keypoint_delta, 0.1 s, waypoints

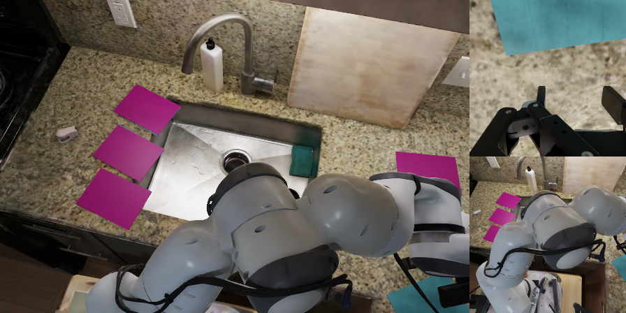R 470 985 209, 1 99 12, -98 3 -20, 60. Camera 1023, 0 89 46, 100 0 0

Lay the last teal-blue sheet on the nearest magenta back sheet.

R532504420490504486502500474
